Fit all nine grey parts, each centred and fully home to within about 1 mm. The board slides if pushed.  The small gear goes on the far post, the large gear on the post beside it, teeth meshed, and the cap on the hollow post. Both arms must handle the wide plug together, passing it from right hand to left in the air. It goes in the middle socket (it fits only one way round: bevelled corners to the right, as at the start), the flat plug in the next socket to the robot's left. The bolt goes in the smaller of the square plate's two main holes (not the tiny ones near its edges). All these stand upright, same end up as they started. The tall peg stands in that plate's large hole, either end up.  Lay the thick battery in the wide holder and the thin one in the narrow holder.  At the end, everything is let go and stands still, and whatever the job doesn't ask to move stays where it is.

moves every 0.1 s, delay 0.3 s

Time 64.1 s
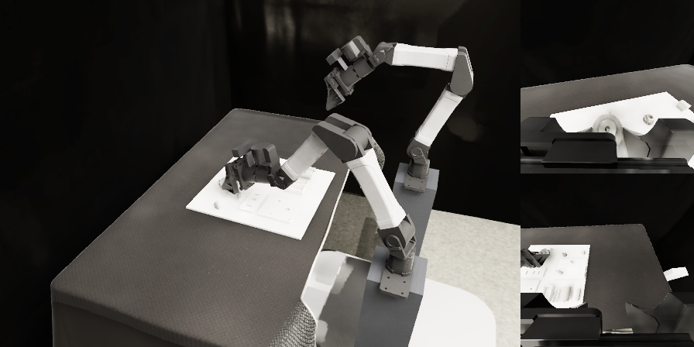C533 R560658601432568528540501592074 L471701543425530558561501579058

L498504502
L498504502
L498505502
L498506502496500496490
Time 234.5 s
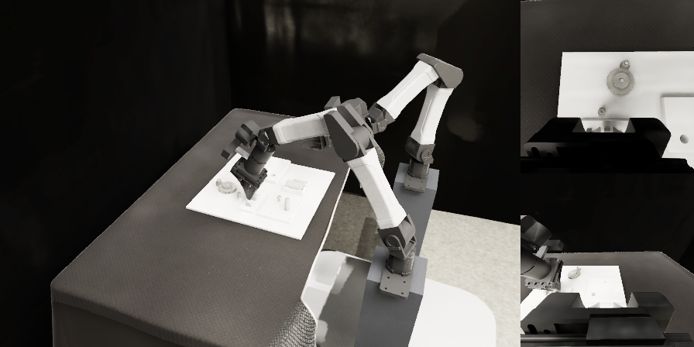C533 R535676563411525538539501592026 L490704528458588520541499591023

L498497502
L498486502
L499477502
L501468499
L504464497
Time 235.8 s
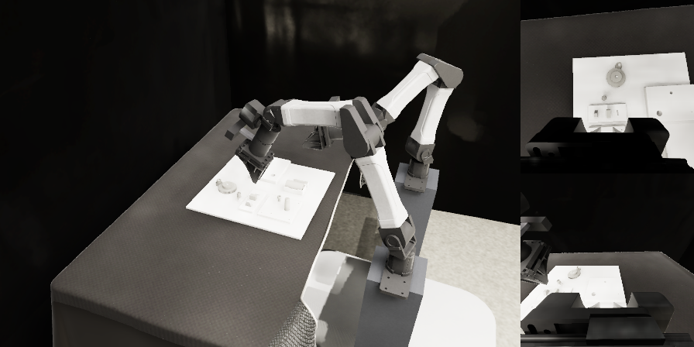C533 R535676563411525538539501592026 L496684523461590522547499588022

L516504487498506494500
L513500487499505496500
L511497487499504497500
L510494488500503498500
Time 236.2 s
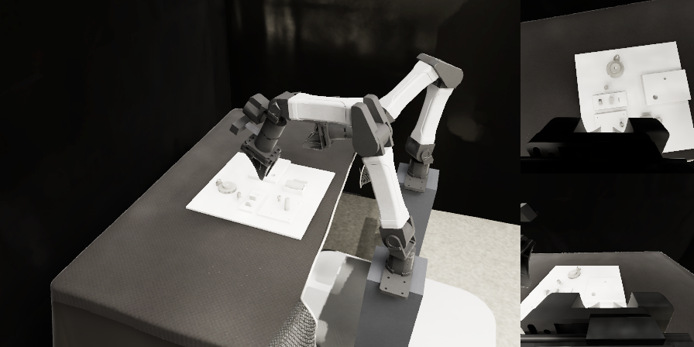C533 R535676563411525538539501592026 L501680518467592523554498584022

L507494491
L506495492
L504497494
L504498494
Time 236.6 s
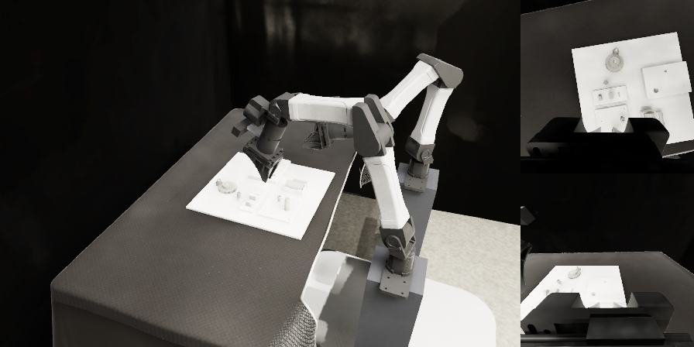C533 R535676563411525538539501592026 L503679516470593522556498583022

L504498494
L503498494
L502498495
L501498497
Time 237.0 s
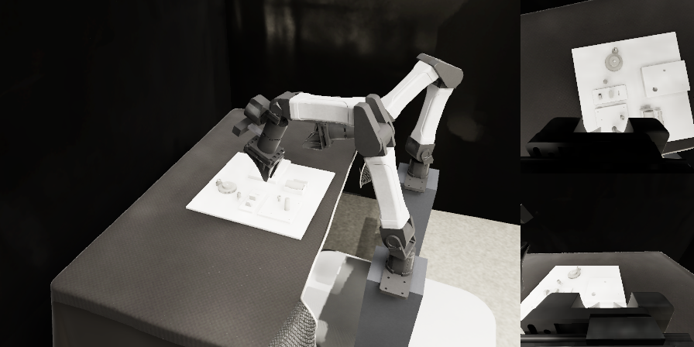C533 R535676563411525538539501592026 L503679516470593523556498583022

hold
hold
hold
hold
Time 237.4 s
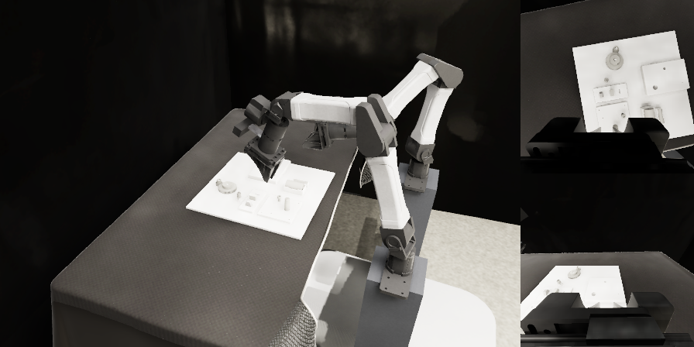C533 R535676563411525538539501592026 L504678514471593523556497583022

hold
hold
hold
hold
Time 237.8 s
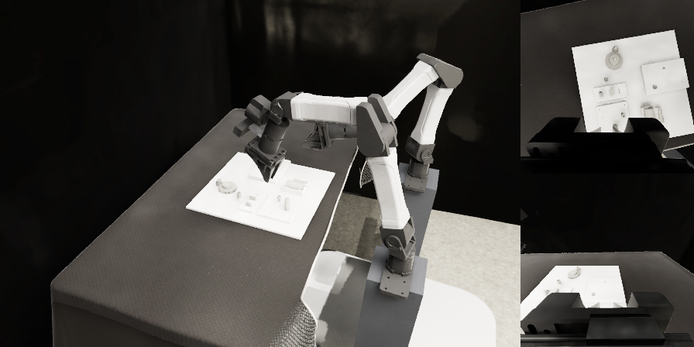C533 R535676563411525538539501592026 L504678514471593523557497582022

hold
hold
hold
hold
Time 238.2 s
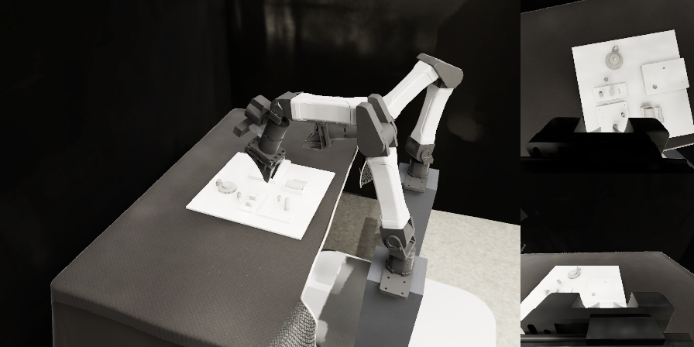C533 R535676563411525538539501592026 L504678514471593523557497582022

hold
hold
hold
hold
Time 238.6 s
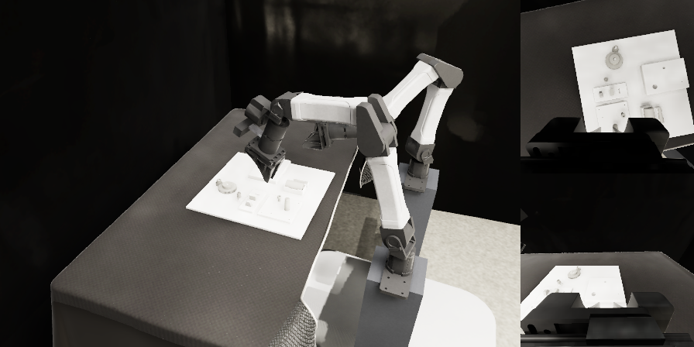C533 R535676563411525538539501592026 L504678514471593523557497582022

done
